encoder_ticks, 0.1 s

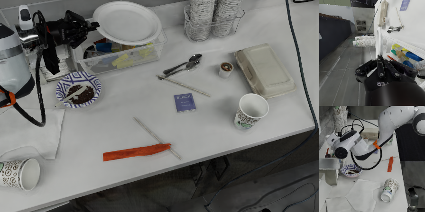R joints -1 40 -3 -83 -92 114 33, 786 -249 217, 32 -93 -17, -4 17 -99, 4. Camera 118 -326 804, 51 -10 -85, -17 -99 2
2037,2507,2019,1106,998,3350,2423,4

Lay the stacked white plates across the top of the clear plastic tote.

2009,2569,2023,1207,989,3421,2369,0
